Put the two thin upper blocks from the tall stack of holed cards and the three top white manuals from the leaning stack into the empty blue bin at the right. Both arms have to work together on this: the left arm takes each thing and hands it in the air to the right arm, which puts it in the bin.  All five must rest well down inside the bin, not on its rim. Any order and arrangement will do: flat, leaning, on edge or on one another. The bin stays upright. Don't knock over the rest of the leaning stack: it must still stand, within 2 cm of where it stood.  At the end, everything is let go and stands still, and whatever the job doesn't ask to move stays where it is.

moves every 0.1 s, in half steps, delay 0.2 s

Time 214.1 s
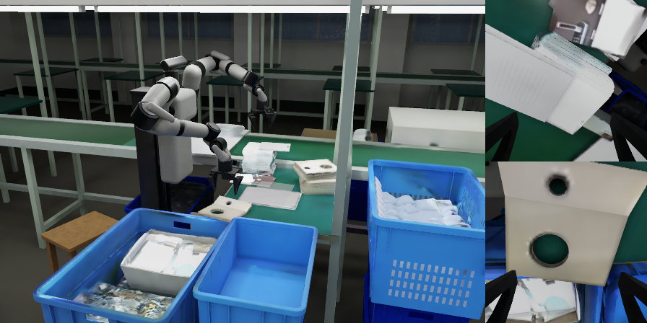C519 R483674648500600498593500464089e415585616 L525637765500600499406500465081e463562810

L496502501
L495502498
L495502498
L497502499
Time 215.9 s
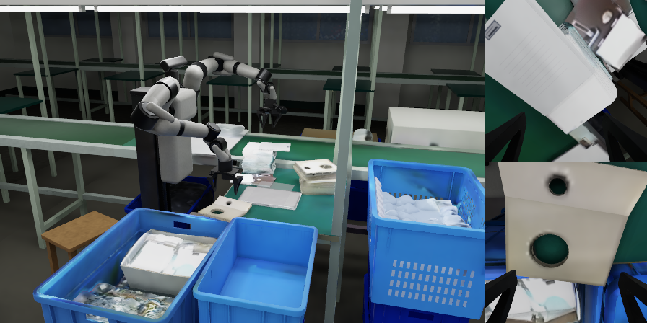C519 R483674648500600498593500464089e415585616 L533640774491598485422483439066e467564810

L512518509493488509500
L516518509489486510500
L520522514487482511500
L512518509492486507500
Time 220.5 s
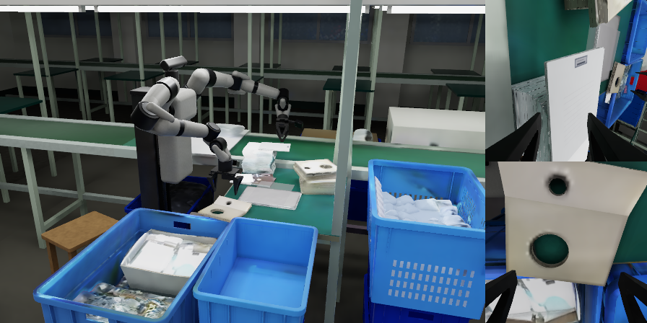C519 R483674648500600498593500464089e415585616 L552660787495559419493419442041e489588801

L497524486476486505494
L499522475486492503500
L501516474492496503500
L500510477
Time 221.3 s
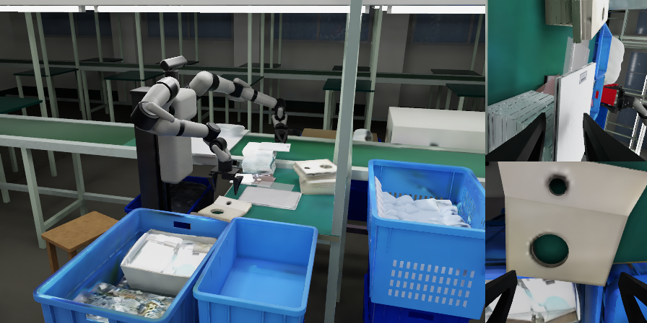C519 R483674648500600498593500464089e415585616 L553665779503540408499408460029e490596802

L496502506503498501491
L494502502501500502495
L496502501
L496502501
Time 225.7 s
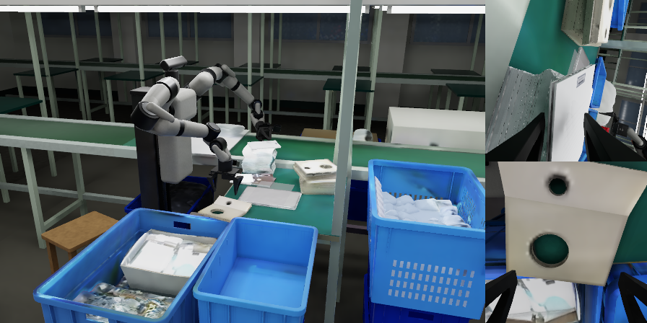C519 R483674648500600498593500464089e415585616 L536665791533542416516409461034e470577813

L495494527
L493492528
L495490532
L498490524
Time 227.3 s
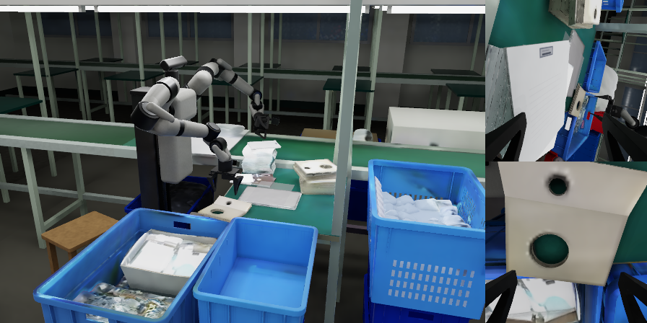C519 R483674648500600498593500464089e415585616 L531652790523544413512410458067e465570813

L507486478499506498523
L506488476499506498514
L507488478499506496500
L506488481499506496500
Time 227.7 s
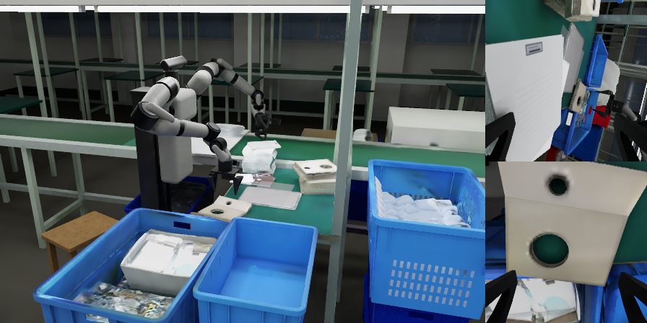C519 R483674648500600498593500464089e415585616 L531652787520545413511411456089e466570813

L506488483499506498500
L507488485
L507488485499504496500
L507488485
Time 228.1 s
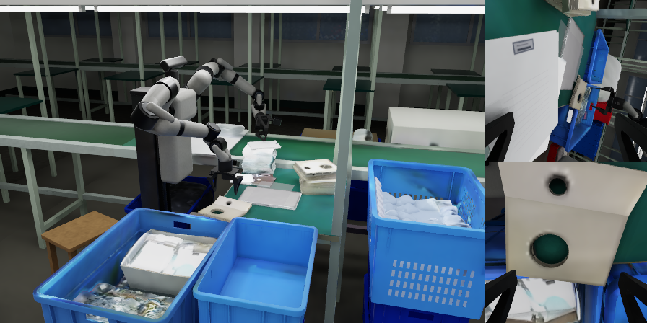C519 R483674648500600498593500464089e415585616 L531652784517545413510411456089e466570813

L507488485499504496500
L507488485499504498500
L506488483497504499500
L507488485497506499500
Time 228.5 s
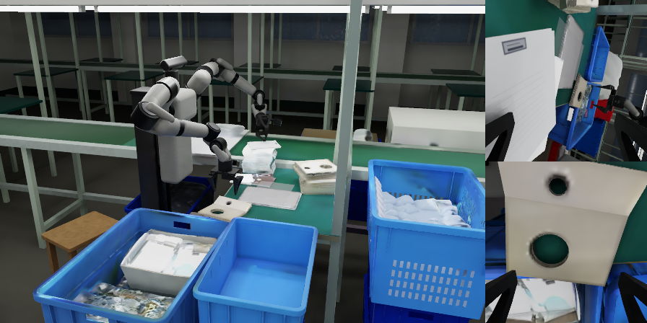C519 R483674648500600498593500464089e415585616 L531652782516546412509411455089e466570813

L507488485499506496500
L507488485
L505488485499504496500
L507488489
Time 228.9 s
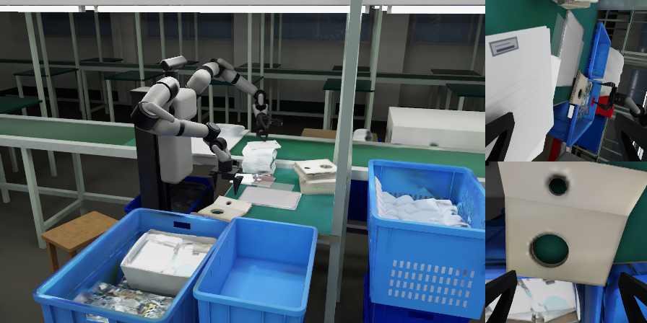C519 R483674648500600498593500464089e415585616 L530651780513546412508411455089e466570812

L506490493
L507492495
L507490495
L507492495
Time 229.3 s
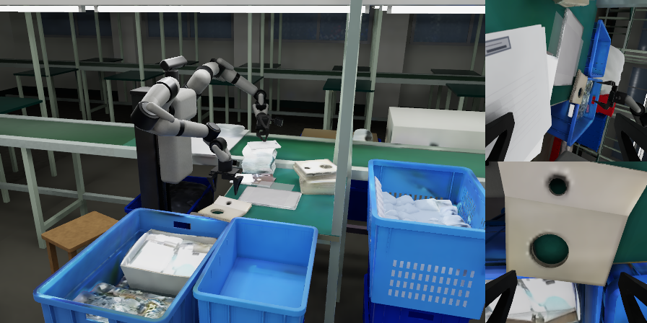C519 R483674648500600498593500464089e415585616 L530651779512546412507411455089e466570812

L507492495
L505492496
L504494499
L502496499
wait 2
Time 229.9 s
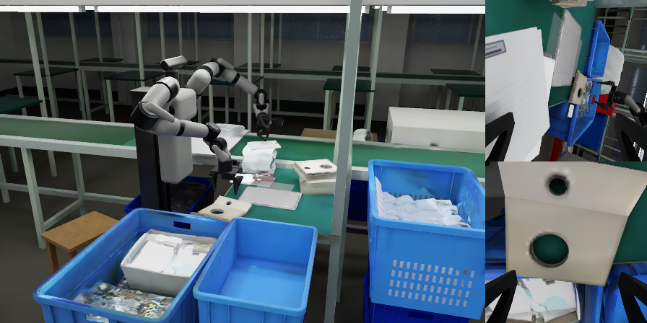C519 R483674648500600498593500464089e415585616 L531650779512546412506411455089e466570812

L502498489498500501500
L504498475496500500500
L505498466
L504500464496500500500
L505500468496500500500
L501504480
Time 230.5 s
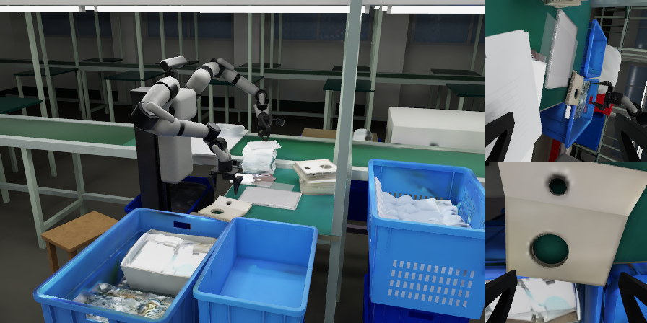C519 R483674648500600498593500464089e415585616 L532649773512543411505410457089e467571812

L501504478496500501500
L503502473
L502502465496500501500
L502502465494500500500
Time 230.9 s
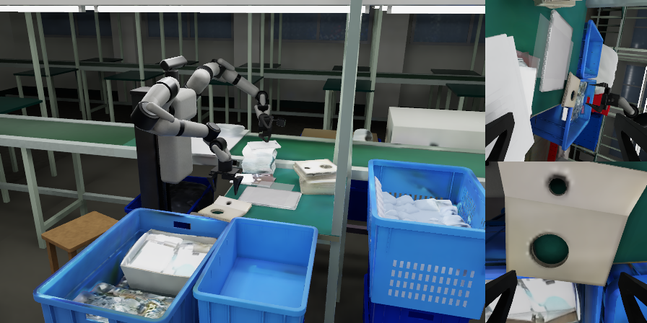C519 R483674648500600498593500464089e415585616 L533649770512542410505409459089e467571812

L503504469
L501504480
L501502478496500501500
L502502476
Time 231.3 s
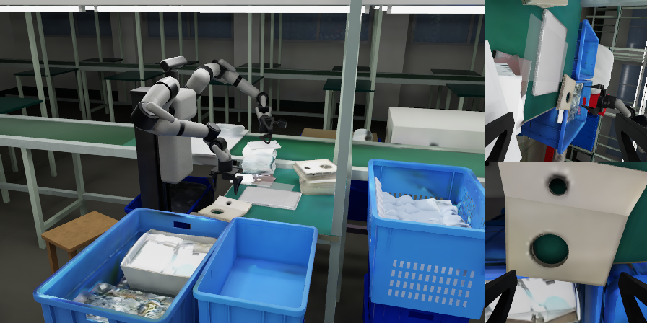C519 R483674648500600498593500464089e415585616 L534649764512539409504408461089e468572812

L503502467496500500500
L502502465
L503502467496500501500
L501502478
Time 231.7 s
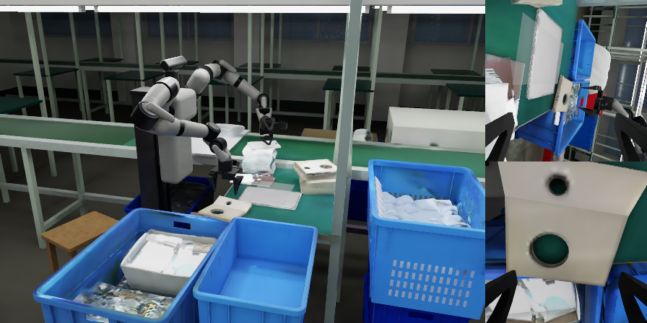C519 R483674648500600498593500464089e415585616 L534649759512537408504407463089e469573812

L500516489
L499528498
L497526499
L494526507
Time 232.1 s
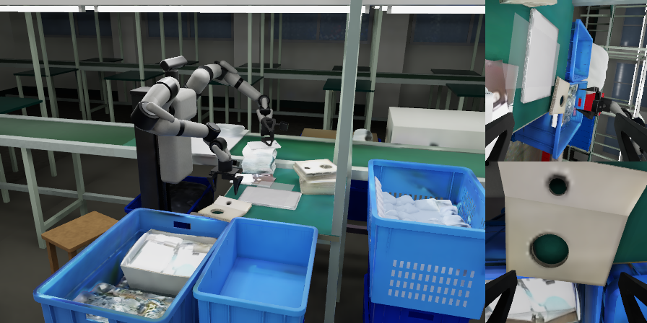C519 R483674648500600498593500464089e415585616 L536649755512535407503406465089e470574811

L495524510
L494520519
L492516524
L493512528
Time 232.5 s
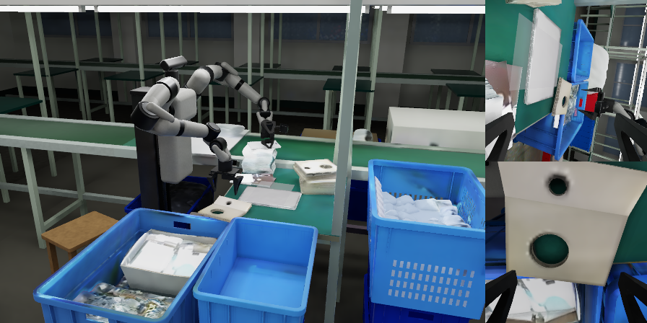C519 R483674648500600498593500464089e415585616 L535652756512535407503406465089e471575811

L494510530
L493508532
L491506533
L491508533
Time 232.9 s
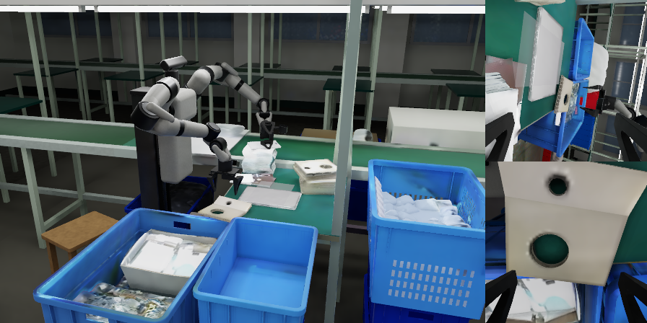C519 R483674648500600498593500464089e415585616 L534653760511534407503406466089e471575811

L492508535
L492490535
L492472535507498502500
L493478534513500501488
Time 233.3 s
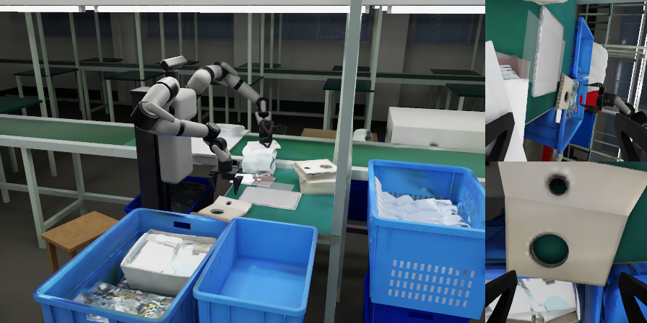C519 R483674648500600498593500464089e415585616 L532653765511535407504406466089e470574812

L495490534517502500488
L490504531517502500493
L489508534516502503500
L490506531516502503500
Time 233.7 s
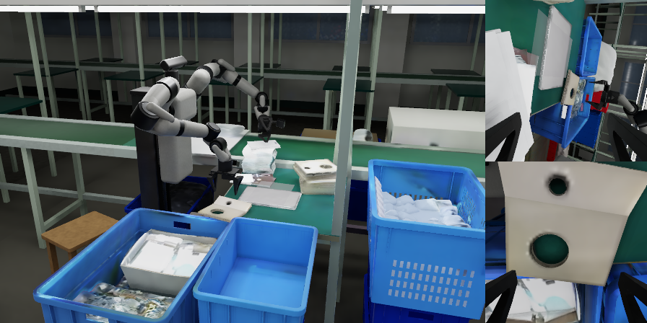C519 R483674648500600498593500464089e415585616 L531650771510543410504410458076e467571812

L494506530515502501489
L493506534517502500489
L492506537518502502493
L492506537518502502500
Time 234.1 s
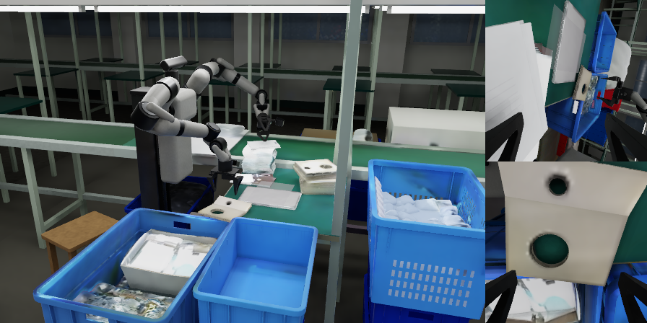C519 R483674648500600498593500464089e415585616 L530651775508550414503413450069e466570812

L494506536517500500500
L496506529513500500500
L494506530513500501488
L492508531514502503488
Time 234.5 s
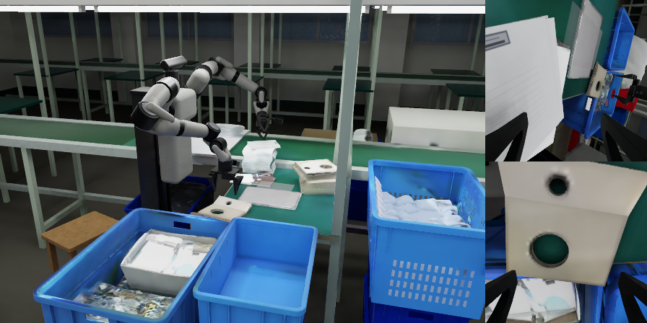C519 R483674648500600498593500464089e415585616 L528652780506559419503419441065e465569812

L494506536515502501493
L493506534515500501500
L495504532515500501500
L493504528513500501500
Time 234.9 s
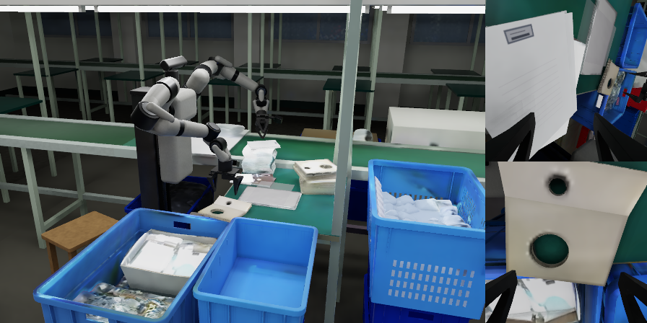C519 R483674648500600498593500464089e415585616 L527654786504566425502425434052e464568812

L495504521511500500500
L495504521509500501488
L495504521509502501488
L494504519509502501493
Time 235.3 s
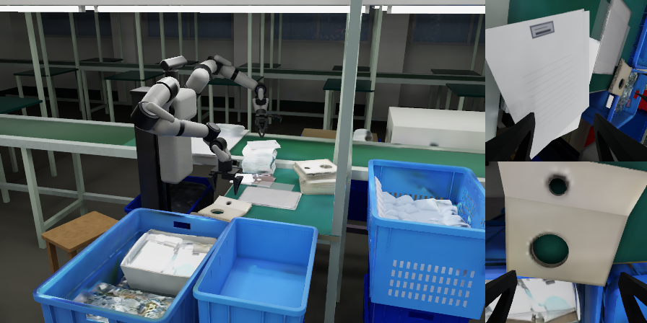C519 R483674648500600498593500464089e415585616 L527654789504570429502429430050e463567812

L495502517509500501500
L495502517509500501500
L495502517507500502500
L495502515507500502500
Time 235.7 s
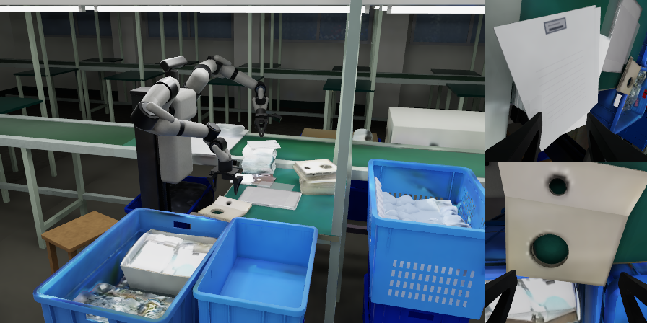C519 R483674648500600498593500464089e415585616 L526655792502574433501433426039e463567812

L495502517506500500500
L495502517506500500500
L495504515507500502500
L496504512507500502500
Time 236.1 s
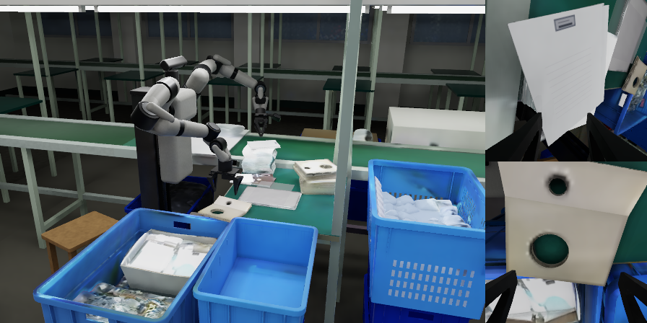C519 R483674648500600498593500464089e415585616 L525655795502577436501436423039e463566812

L497504514507502502500
L497502514506502500500
L496502512506500500500
L495502510
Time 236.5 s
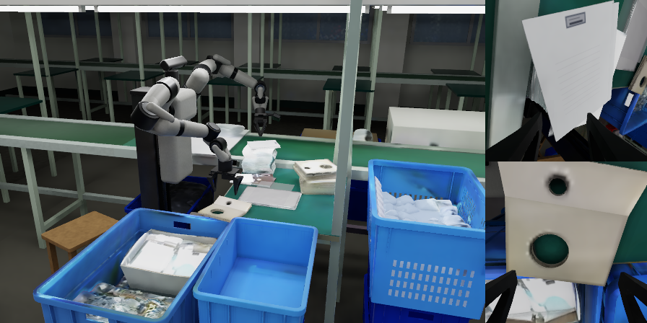C519 R483674648500600498593500464089e415585616 L525656796501579438501438421039e462566813

L496502508
L498502505
L497502503
L497502503
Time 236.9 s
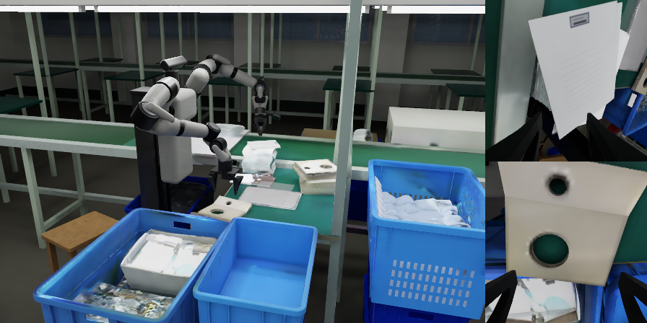C519 R483674648500600498593500464089e415585616 L525655797501580440501440420039e462566813

L497502503
L497502503
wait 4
L501508502487496499500
L500514504473490497500
L496524512468486499500
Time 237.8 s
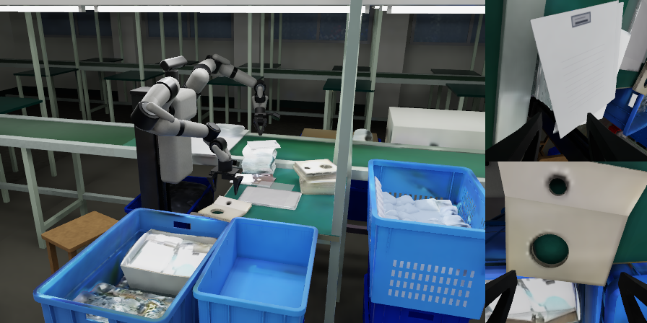C519 R483674648500600498593500464089e415585616 L525655797503578437500437422039e462566813

L490528512468486501500
L495524510468486499500
L496524506467488497500
L498526501465488498496
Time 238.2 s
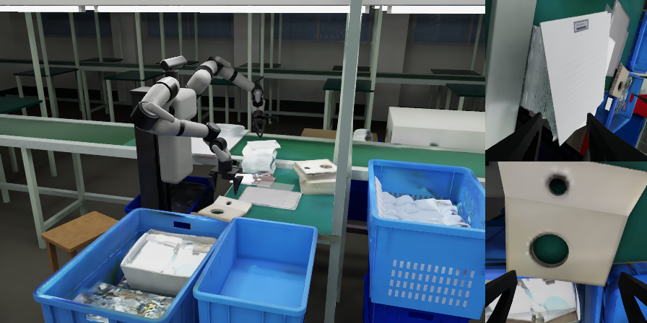C519 R483674648500600498593500464089e415585616 L525658800510562423505422438039e465570813

L497526499465486498500
L500524487477490500494
L501524478487494500500
L506514476491498499500
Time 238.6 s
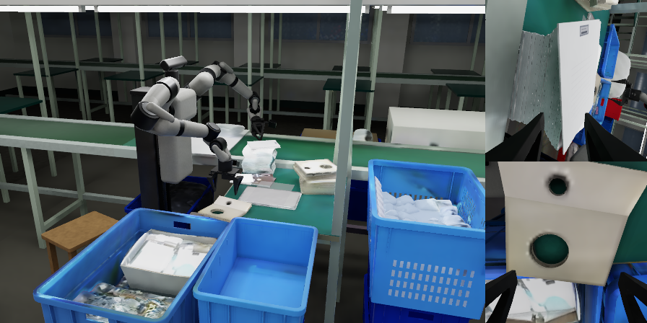C519 R483674648500600498593500464089e415585616 L524662800517546413507411454035e468574813

L505510479
L503510480
L504508482498498501492
L503504486498500501492
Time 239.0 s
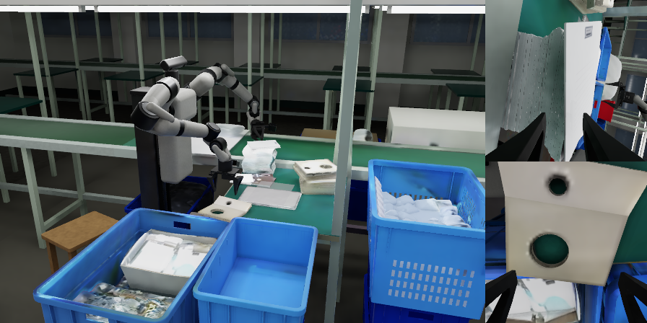C519 R483674648500600498593500464089e415585616 L525664796519542411508409458032e469577813

L502502493500500500486
L500502496500500500491
L500502496498500501495
hold
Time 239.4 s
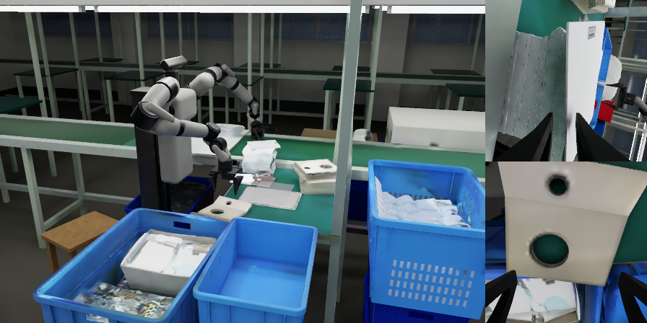C519 R483674648500600498593500464089e415585616 L525665795518543412509410458014e470577813

hold
hold
L500500500499500498486
L500500500499500498486
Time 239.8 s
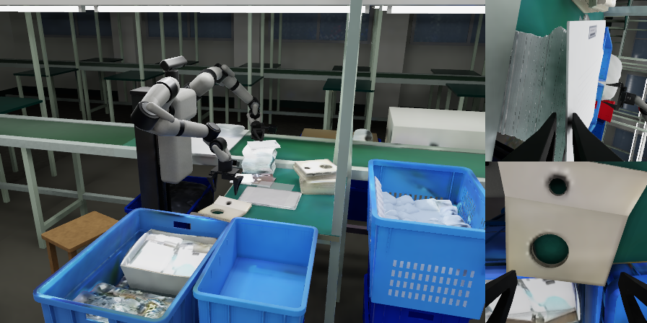C519 R483674648500600498593500464089e415585616 L525665794518543411508409458014e470577813

L499500503500500500495
L501500502
hold
L500486500
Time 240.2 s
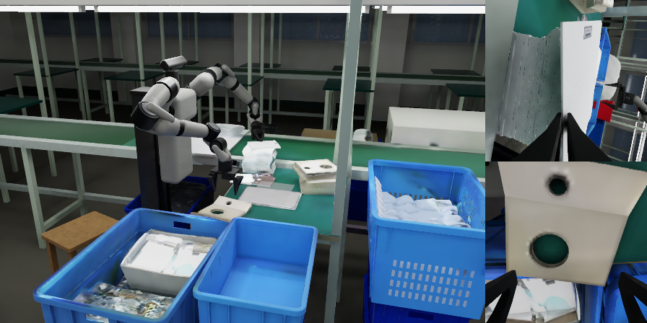C519 R483674648500600498593500464089e415585616 L526665794519541411508409459005e469576813

L500472500
L501450491
L502434489
L505432490
L504440494
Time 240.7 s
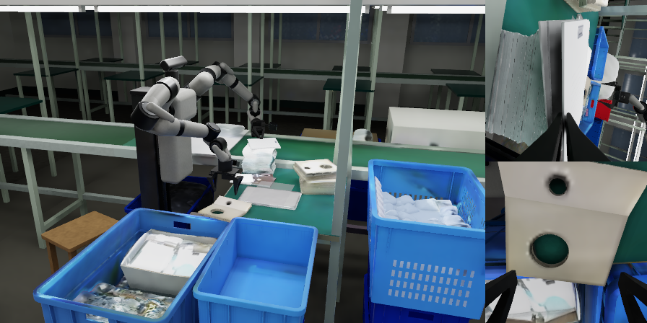C519 R483674648500600498593500464089e415585616 L526658792518541411508409459002e467573813

L503466497
L504484499
L502496499
L501496497
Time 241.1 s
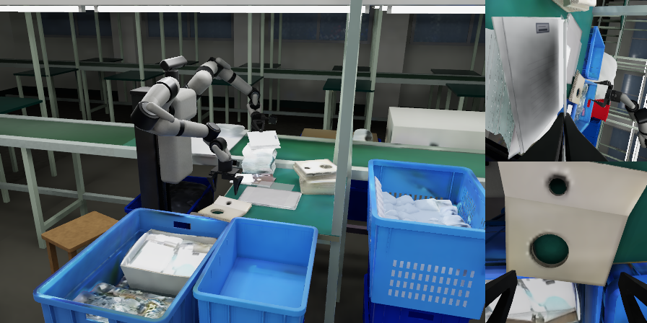C519 R483674648500600498593500464089e415585616 L525651792518542411509409459001e464569813

L501496497
L503496497
L502496499
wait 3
R504496500504500499500 L502492489499500496500
R508490499506500498500 L502488478499504492500
R511486500508500497500 L502486471498506490500
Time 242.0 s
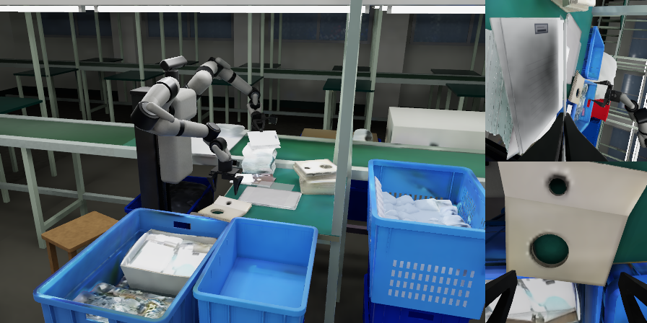C519 R483674648500600499594500465089e415585616 L526650791518541411508409459001e463569813

R508488499508500499500 L499490475498504490500
R509490501508500499500e500476504 L498490477498504490500
R508490499508500499500e500474506 L500488477498504490500
R514486493506500498500 L502488476498504490500
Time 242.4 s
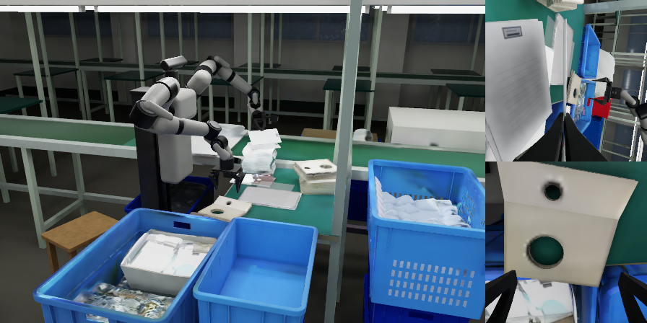C519 R485672649500600505594501465089e414583616 L526647785518538409500408461001e461567813

R516486496505500496500 L499492481498504494500
R513488495505500496492 L499494481499504492500
R509488497508500497492 L502494476498504490500
R513484495508502499495e498480505 L500494470498506488500
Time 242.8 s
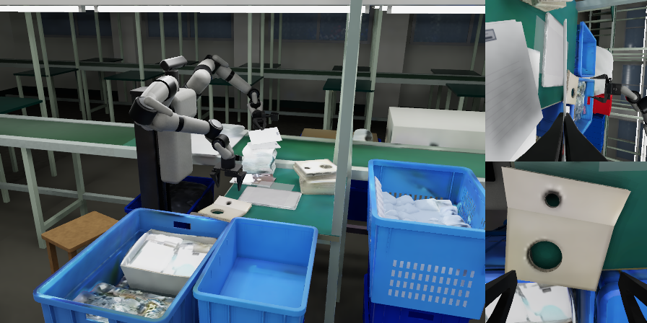C519 R486670650502600509594501466086e414580617 L527645781518536408493408462001e460566813

R512486493508502499500e500478506 L500494472498506488500
R517484494508500497500 L500494472498504490500
R517484500509498495500 L501494474498504490500
R510488498508500497500 L499496481497504492500
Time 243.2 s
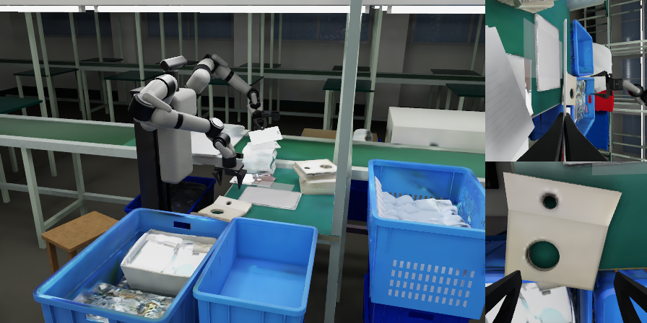C519 R489667649503599515594502466081e413578617 L527643775517533407485408464001e459565813

R511488496508502497495 L499498481498504490500
R512486493508502499495 L500500477498506488500
R515482494510502498500 L500500470498508488500
R513484495510500498500 L500502470498508488500
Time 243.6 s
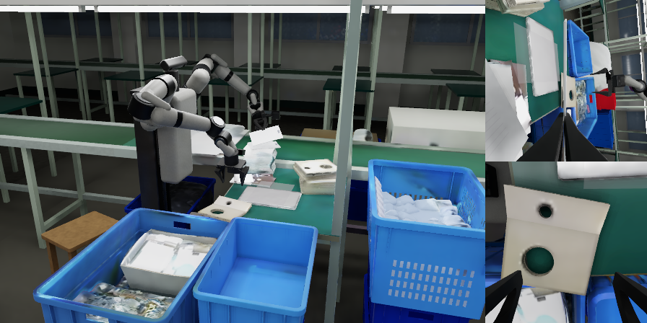C519 R492664649506598520594501466076e412577618 L527642770516530406477408467001e458565813

R513484495510500498500 L497504469498508488500
R509488497508502499500 L497504474498506490500
R509488497508502499495 L499504473498506490500
R512486498510500498495 L498504471498508488500
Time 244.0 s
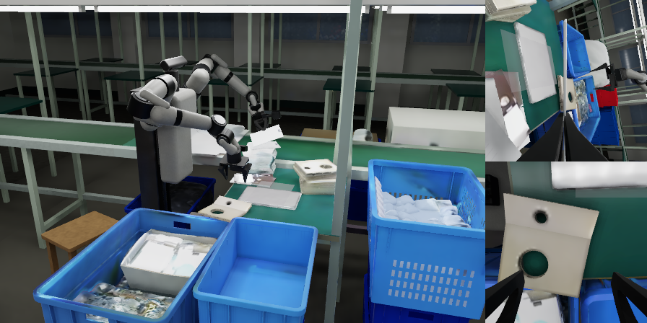C519 R494660649507596526594502467076e412576618 L528641765516527405469410470001e458565813

R513484495512500498500 L497506469498510488500
R513484495512502498500 L496504467498510488500
R511486496510502498500 L498504467498508488500
R509488497508500499500 L497504474498506490500
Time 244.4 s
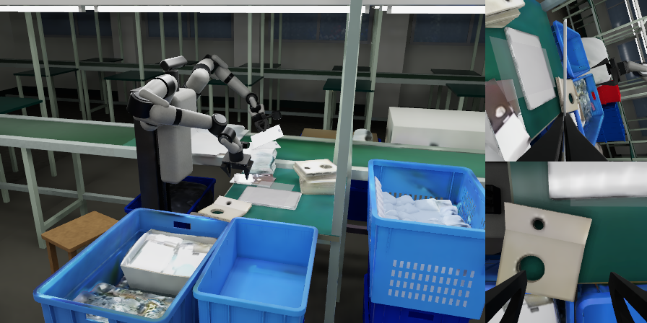C519 R497658650508594532594503467072e411576617 L528641760514524404461412472001e459566813

R509488497508500499500 L497506475498508490500
R511486496510500498500 L499506473498508488500
R514484497512502498500 L498504467498508488500
R514482497512502498500 L493506464498510488500
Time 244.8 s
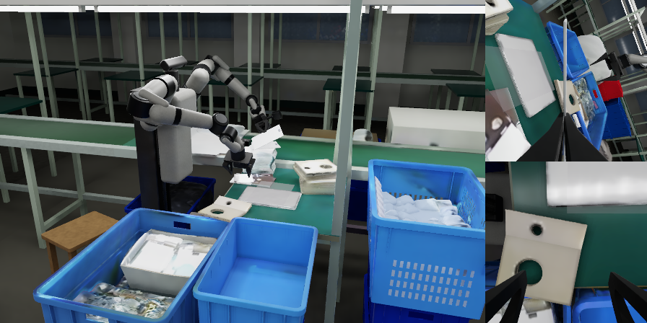C519 R499654650510592538595503468072e411576617 L529641755512521403452416476001e460567813

R514484497510500498500 L496508467498508488500
R511488496508500499500 L497506474498506490500
R511488496508500499491 L495508474498508490500
R511486500510500498491 L497508474498508490500
